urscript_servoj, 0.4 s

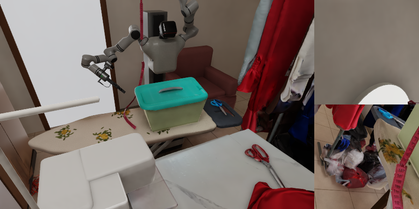R joints -15 90 -41 -61 -85 -109 39, 216 -398 55, 59 61 -53, 78 -27 56, 45. L joints -141 -86 80 37 176 18 -154, 281 -212 946, 33 -59 73, 28 -68 -68, 1. Camera 1328 -604 644, -78 32 -53, 38 92 0
servoj([-0.2677, 1.5623, -0.7082, -1.0571, -1.4905, -1.9015, 0.6847]) # right
rq_move(68) # right
servoj([-2.4538, -1.4931, 1.4026, 0.6502, 3.0752, 0.3063, -2.6829]) # left
rq_move(250) # left

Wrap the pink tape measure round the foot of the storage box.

servoj([-0.2692, 1.5893, -0.7157, -1.1155, -1.4924, -1.8776, 0.7016]) # right
rq_move(67) # right
rq_move(255) # left
